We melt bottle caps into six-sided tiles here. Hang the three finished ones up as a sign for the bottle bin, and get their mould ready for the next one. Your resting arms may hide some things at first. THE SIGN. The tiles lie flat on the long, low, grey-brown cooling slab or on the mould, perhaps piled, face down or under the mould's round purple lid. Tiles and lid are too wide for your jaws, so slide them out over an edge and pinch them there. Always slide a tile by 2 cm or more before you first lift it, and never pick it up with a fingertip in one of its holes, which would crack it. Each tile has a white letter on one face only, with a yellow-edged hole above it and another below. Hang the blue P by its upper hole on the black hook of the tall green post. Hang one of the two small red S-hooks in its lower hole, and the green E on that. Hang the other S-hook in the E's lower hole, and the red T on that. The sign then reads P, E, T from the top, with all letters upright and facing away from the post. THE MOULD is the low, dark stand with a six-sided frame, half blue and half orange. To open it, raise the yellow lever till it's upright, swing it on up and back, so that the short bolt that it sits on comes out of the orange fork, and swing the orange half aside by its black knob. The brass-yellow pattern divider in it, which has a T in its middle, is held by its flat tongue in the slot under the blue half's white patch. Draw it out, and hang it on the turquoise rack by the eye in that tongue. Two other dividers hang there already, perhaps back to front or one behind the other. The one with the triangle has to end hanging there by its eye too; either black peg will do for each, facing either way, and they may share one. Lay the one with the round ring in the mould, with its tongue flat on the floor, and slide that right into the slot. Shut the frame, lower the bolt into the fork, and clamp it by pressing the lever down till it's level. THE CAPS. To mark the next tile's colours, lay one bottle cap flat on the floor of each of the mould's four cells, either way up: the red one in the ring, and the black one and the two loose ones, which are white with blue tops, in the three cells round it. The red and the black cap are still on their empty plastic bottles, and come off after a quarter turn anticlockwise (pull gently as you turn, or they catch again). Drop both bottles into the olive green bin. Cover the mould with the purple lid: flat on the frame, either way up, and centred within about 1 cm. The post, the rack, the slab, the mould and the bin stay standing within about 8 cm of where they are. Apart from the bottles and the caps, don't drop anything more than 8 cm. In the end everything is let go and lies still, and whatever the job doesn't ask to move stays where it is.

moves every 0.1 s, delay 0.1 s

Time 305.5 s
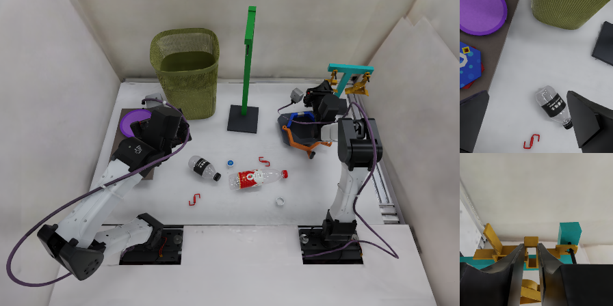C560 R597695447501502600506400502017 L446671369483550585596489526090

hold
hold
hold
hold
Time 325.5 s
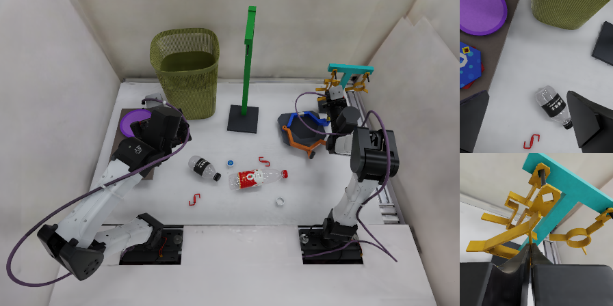C560 R605696431503493600588452494003 L446671369483550585596489526090

hold
hold
hold
hold
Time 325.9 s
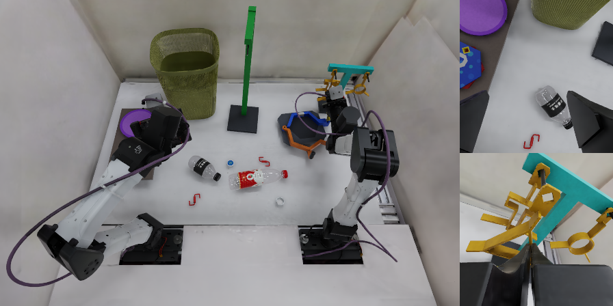C560 R605696431503493600588452494003 L446671369483550585596489526090

hold
hold
hold
hold
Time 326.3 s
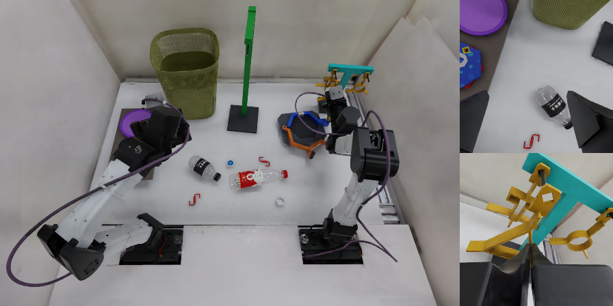C560 R605696431503493600588452494003 L446671369483550585596489526090

hold
hold
hold
hold
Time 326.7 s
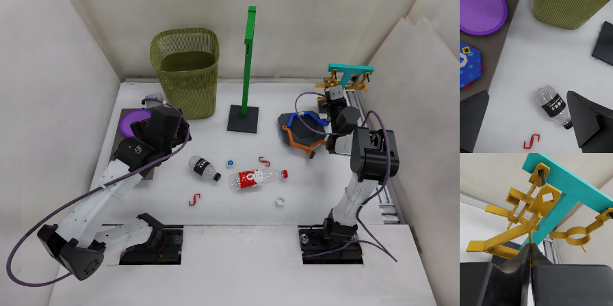C560 R605696431503493600588452494002 L446671369483550585596489526090

hold
hold
hold
hold
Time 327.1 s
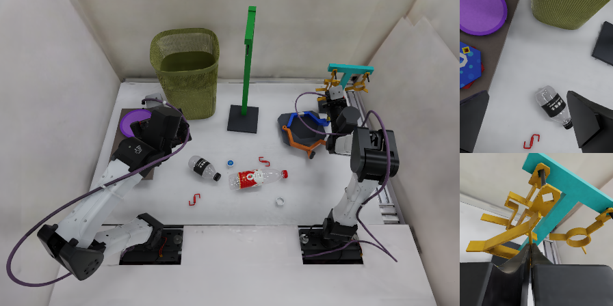C560 R605696431503493600588452494002 L446671369483550585596489526090

hold
hold
hold
hold
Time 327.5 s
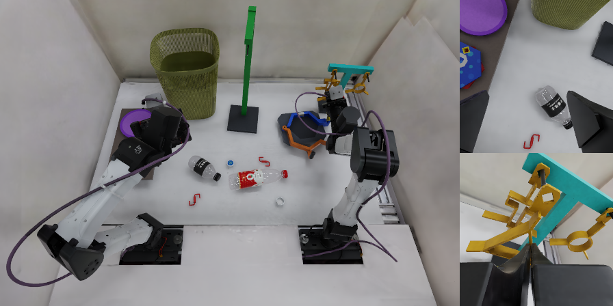C560 R605696431503493600588452494002 L446671369483550585596489526090

hold
hold
hold
hold
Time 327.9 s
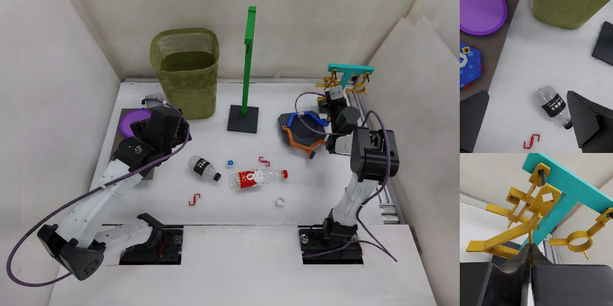C560 R605696431503493600588452494002 L446671369483550585596489526090

R500500502
R498499504
R499499504
R499501503
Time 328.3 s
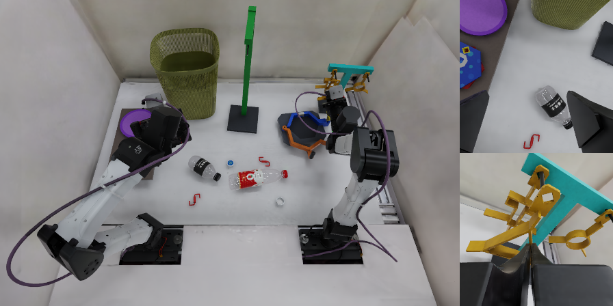C560 R605695432503492600588452494002 L446671369483550585596489526090

R500504504
R501506506
R501506509
R501507510
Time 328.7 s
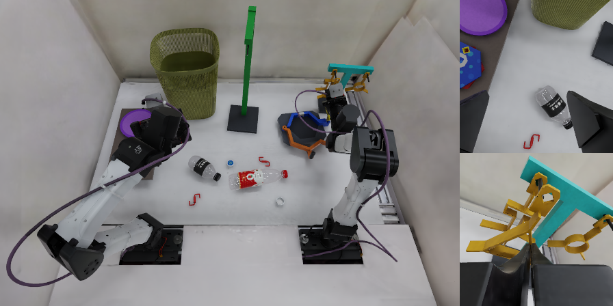C560 R605694433503491600588452493002 L446671369483550585596489526090

R501508510
R501508510
R501508510
R501508511
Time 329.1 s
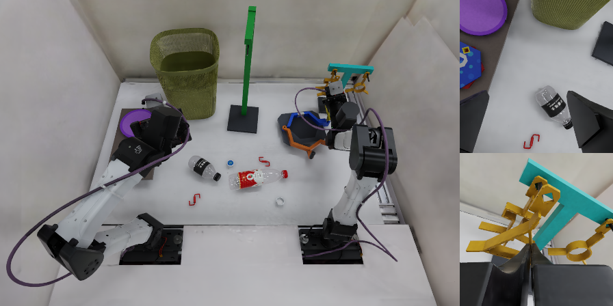C560 R605694436503491600588452493002 L446671369483550585596489526090

R501509509497500500498
R501510509496500500498
R501512509496500500498
R500512508496500500498
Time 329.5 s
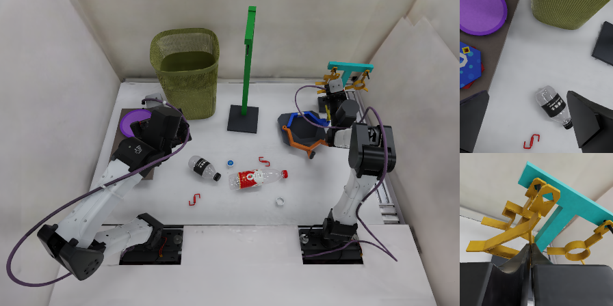C560 R606693439503490599587452492003 L446671369483550585596489526090

R500513505496500501498
R500515502495500501498
R500515501495500501498
R500515501495500501498
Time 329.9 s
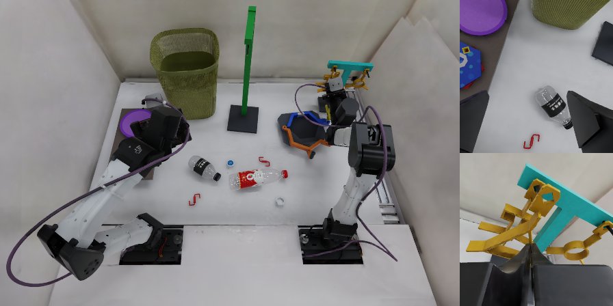C560 R606692440503489599587452492003 L446671369483550585596489526090

R500515501495500501498
R500515501495500501498
R500515501496500501498
R500512501496500500498
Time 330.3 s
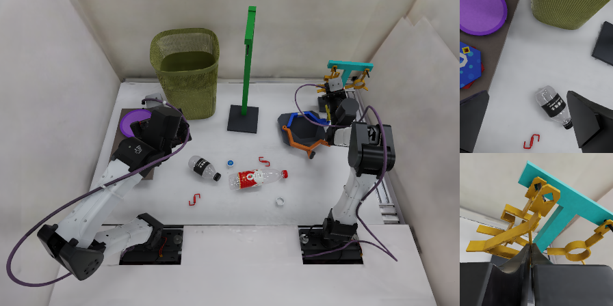C560 R606696440503493600587452494003 L446671369483550585596489526090

R500503501
R500496500
R500497499
R500497499
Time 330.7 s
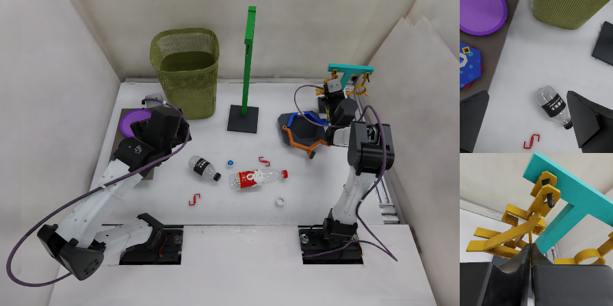C560 R606697440503494600588452495003 L446671369483550585596489526090

R500497499
R500497499
R500497499
R500497499
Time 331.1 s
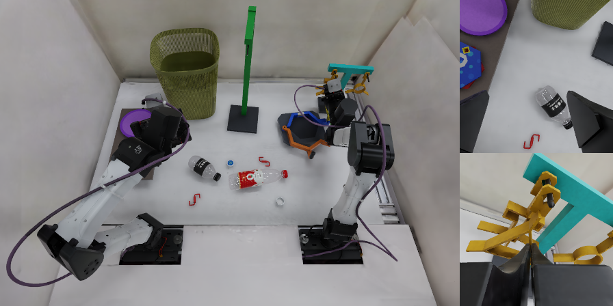C560 R606697440503494600588452495003 L446671369483550585596489526090

R500497499
R499497499
R499497499
R499497499
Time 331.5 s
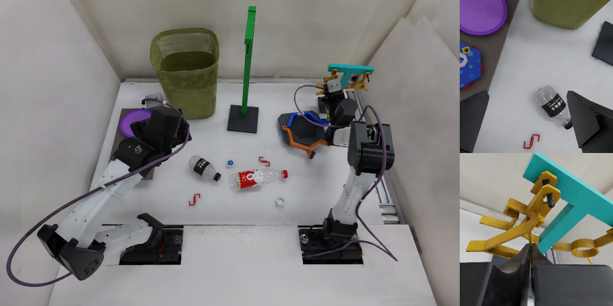C560 R606697440503494600587452494003 L446671369483550585596489526090

R499497500
R499497500
R499497500
R500497499
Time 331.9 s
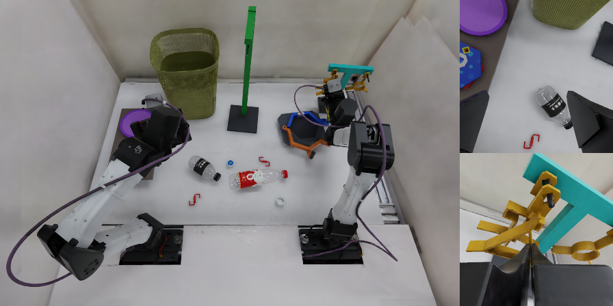C560 R606697440503494600587452494003 L446671369483550585596489526090

R500498500
R500498500
R500497500
R499498500
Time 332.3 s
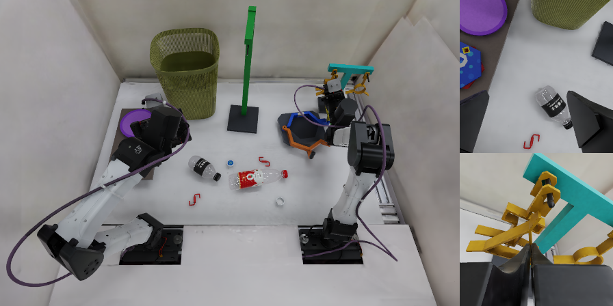C560 R606697440503494600587452494003 L446671369483550585596489526090

R499498500
R500498500
R500498500
R500498500
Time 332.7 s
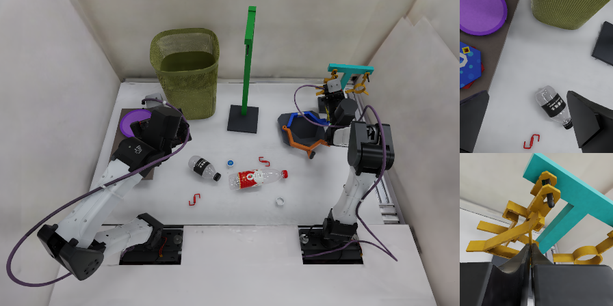C560 R606697440503494600587452494003 L446671369483550585596489526090

R500498500
R500498500
R500498500
R500498500
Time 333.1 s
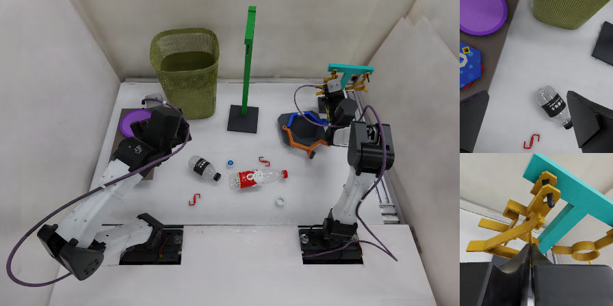C560 R606697440503494600587452494003 L446671369483550585596489526090

hold
hold
hold
hold
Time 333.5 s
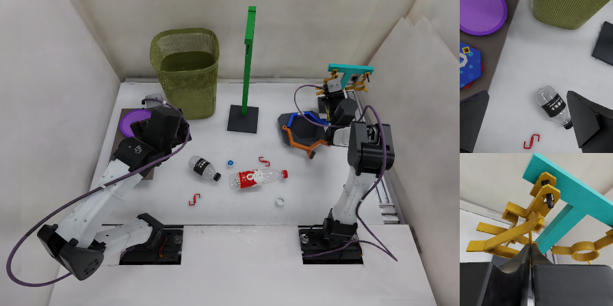C560 R606697440503494600587452494003 L446671369483550585596489526090

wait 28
R500500500500500500516
R500500500500500500516
R500500500500500500514
hold
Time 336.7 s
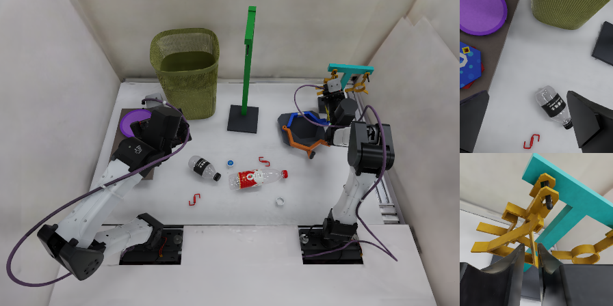C560 R606696440503494600587452494017 L446671369483550585596489526090

hold
hold
hold
R499502491
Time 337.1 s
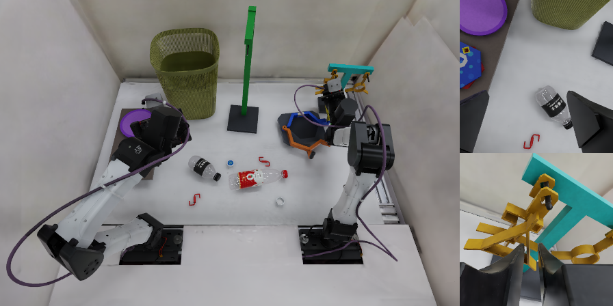C560 R606696440503493600587452494017 L446671369483550585596489526090

R499503483
R498504474
R499507470
R500508471
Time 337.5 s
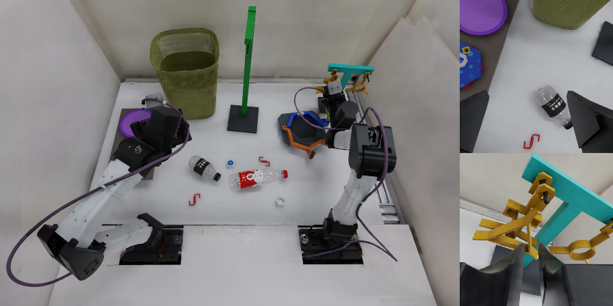C560 R605696434503493600587452494017 L446671369483550585596489526090

R500509472
R514506482501499495513
R530503491502498489513
R539502498502498485510
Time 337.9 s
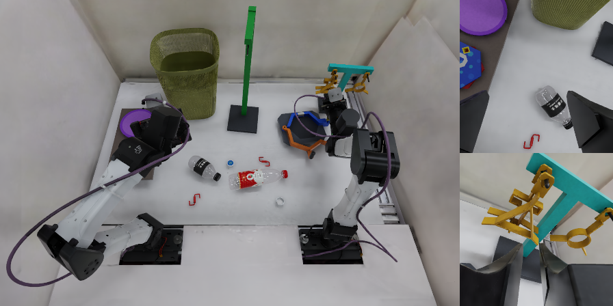C560 R605695429502492600587450494025 L446671369483550585596489526090

R543507503502497481515
R539512509502495477514
R532519515502493474526
R529524516502494472517
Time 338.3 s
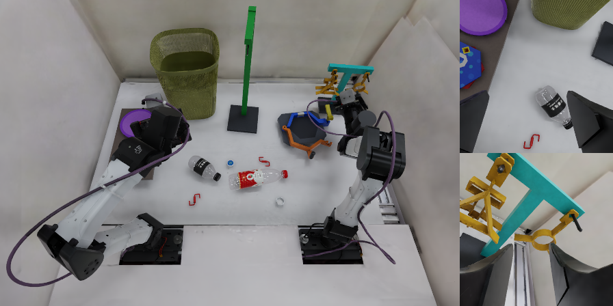C560 R621692430498486599574434492048 L446671369483550585596489526090

R522524517502494474513
R516523516502495477500
R513521513501496482500
R513520510500497488500
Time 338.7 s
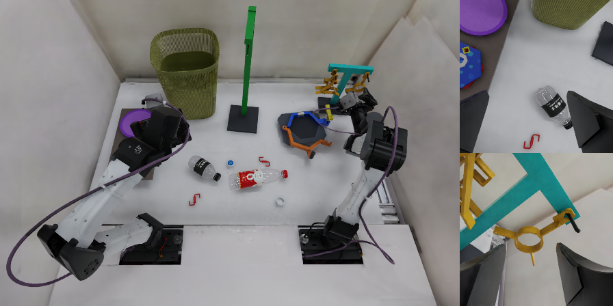C560 R627695434490483598559420492061 L446671369483550585596489526090

R513520508499498493500
R513521506498499497500
R512524506496500499500
R512525505496501500500
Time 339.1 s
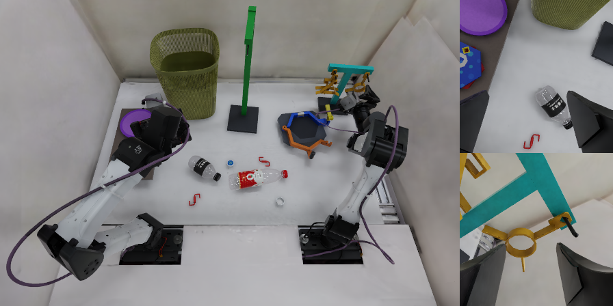C560 R630694437486480597551415490061 L446671369483550585596489526090

R513526506495501501500
R514528506495501501500
R512528504494501502500
R510528502494501502500
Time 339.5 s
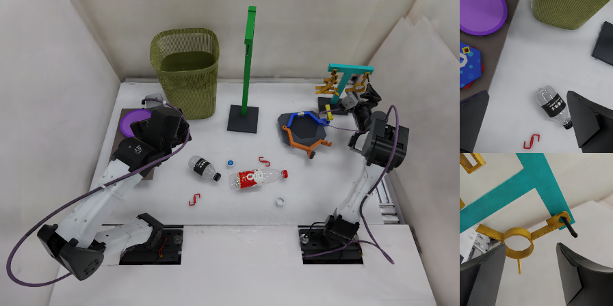C560 R632694438486479597549414489061 L446671369483550585596489526090

R507527501494501503500
R506527502494501503500
R507527501494501503500
R507527501494501503500
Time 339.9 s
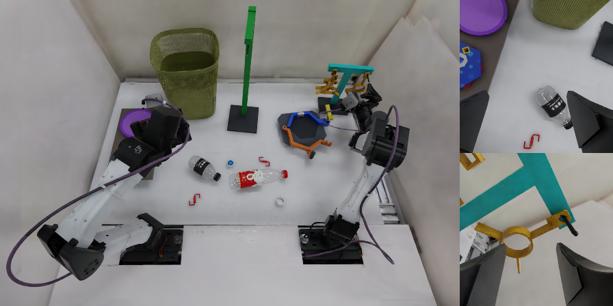C560 R632694438485480597549414489061 L446671369483550585596489526090

R507525501494501503500
R505517501496501502500
R502508501
hold
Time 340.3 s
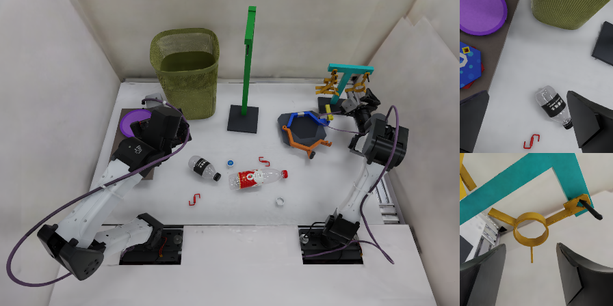C560 R634701438487484598551414493061 L446671369483550585596489526090

hold
hold
R498499503
R497498507500501501500
R497497510
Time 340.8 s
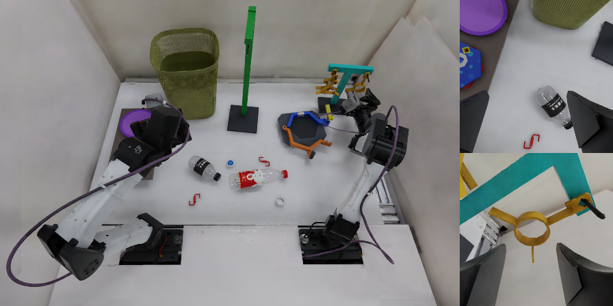C560 R634701439487484598551414493061 L446671369483550585596489526090

R498498511
R498500510
R497502510
R496502511
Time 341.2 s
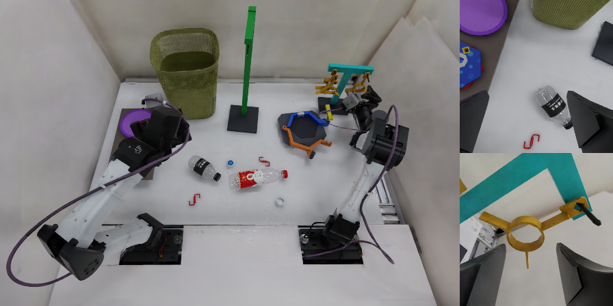C560 R635699441487484598551414493061 L446671369483550585596489526090

R496501511
R497501508
R497502505
R498503503
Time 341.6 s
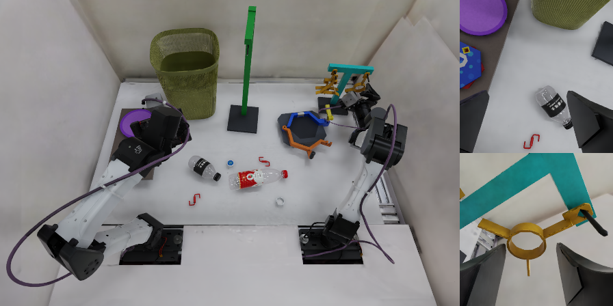C560 R634699443487484598551415493061 L446671369483550585596489526090

R498502503
R498501502
R498500501
hold
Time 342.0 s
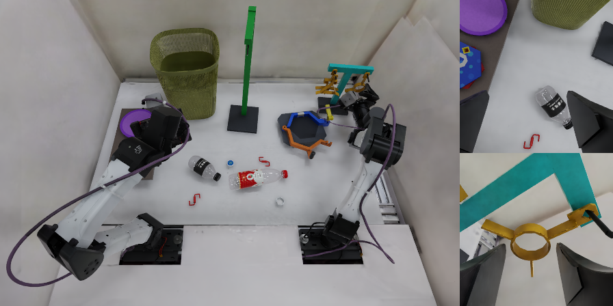C560 R634700444488485598552415493061 L446671369483550585596489526090

hold
hold
hold
R500499500500500499460
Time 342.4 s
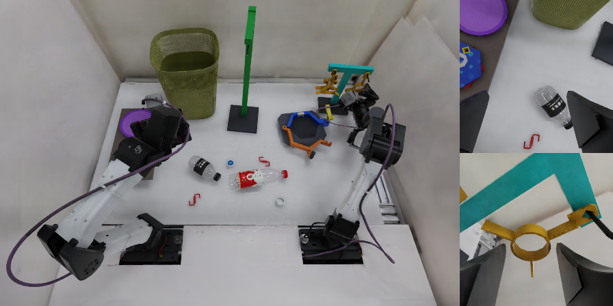C560 R634700444489484598552415493061 L446671369483550585596489526090

R500499500500500500460
R500499500500500500460
R500499500500500500460
R500499500500500500460
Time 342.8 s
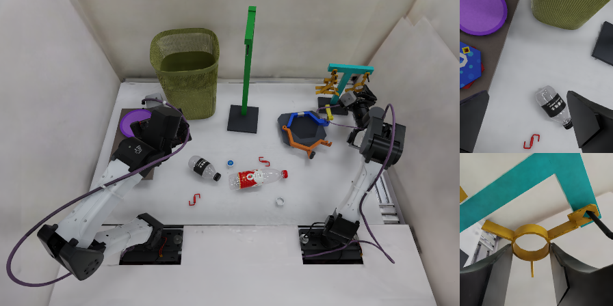C560 R634700444489485598552415493044 L446671369483550585596489526090

R500499500500500500460
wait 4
R500498500
R500497500
R499497495
R499498490
R498498485
R498498480
R497498478
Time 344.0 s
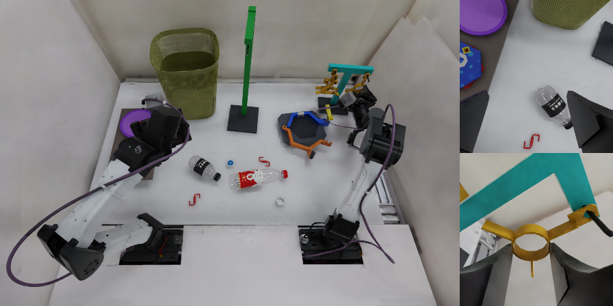C560 R633700442490484598552415492044 L446671369483550585596489526090

R495498479
R494497479
R494497479
R493497472500497500490
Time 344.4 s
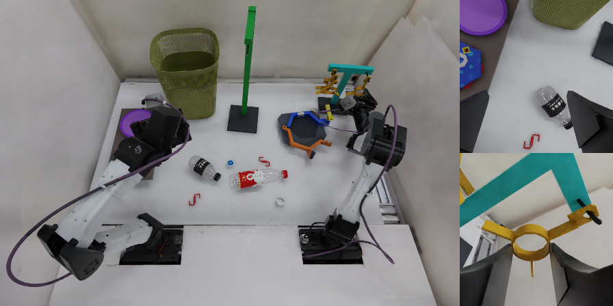C560 R633700437491484598552415491044 L446671369483550585596489526090

R493496466500497500490
R486497465494496500490
R479497467489495500490
R473498471485494500490
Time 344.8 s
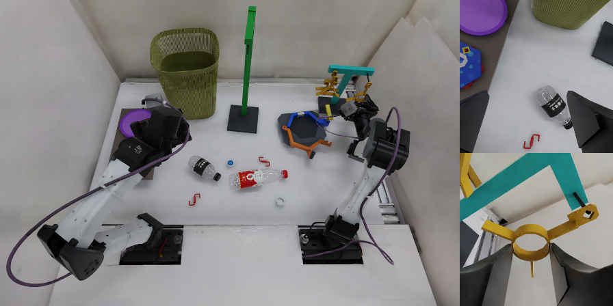C560 R631700429491487599552415494044 L446671369483550585596489526090

R472497474483494499490
R472499475482495499490
R469506475479494500490
R465513474477494500490
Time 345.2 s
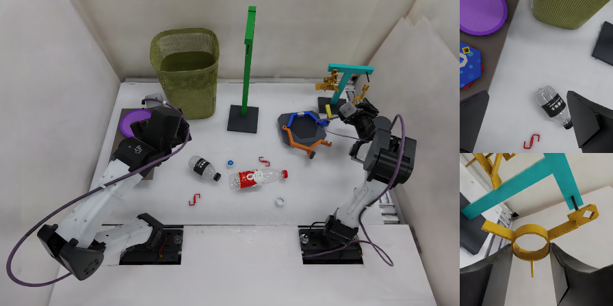C560 R624696421488503599551415509044 L446671369483550585596489526090

R465516472475495501490
R464519468472495501490
R464521465470496501490
R464523464468496501490
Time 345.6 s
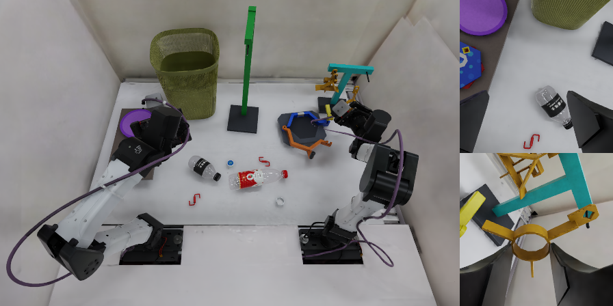C560 R614695414483523596550418528044 L446671369483550585596489526090

R465524465467497501490
R469523472468497501490
R472520476470498501490
R477520481473498501490
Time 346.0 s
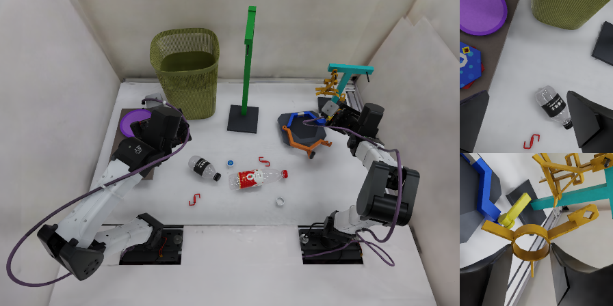C560 R603700407480549585549430552044 L446671369483550585596489526090

R479519483474498500490
R482517487477498500490
R483518491478498501490
R484521493478498501490
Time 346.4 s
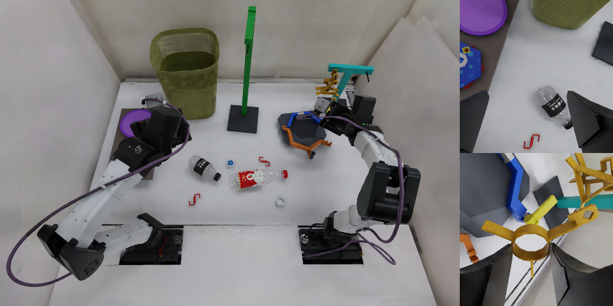C560 R597702405479565573548442566044 L446671369483550585596489526090

R485520494479498501490
R485517496481498501490
R486516496482498502490
R486515496482499502490
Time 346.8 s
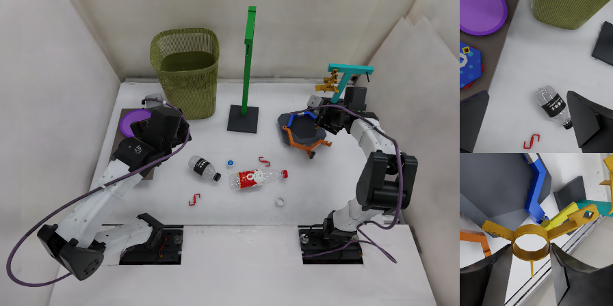C560 R594706405479577560546454576044 L446671369483550585596489526090

R486515496482499502490
R485514495483499502490
R485514495483499503490
R486514494483499503490
